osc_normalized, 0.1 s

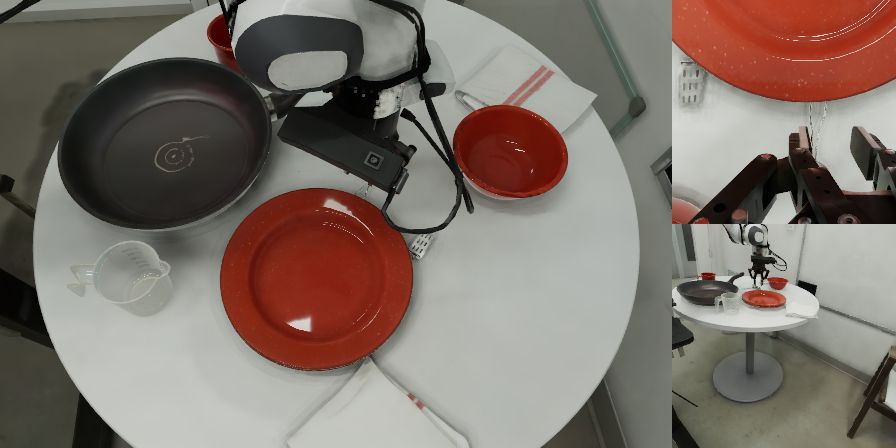R 761 29 66, 0 0 -100, -82 57 0, 36. Camera 694 -344 640, 4 45 -89, 100 -7 1

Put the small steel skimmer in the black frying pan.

[0.005, -0.005, -0.049, -0.002, -0.004, -0.009, 0.18]
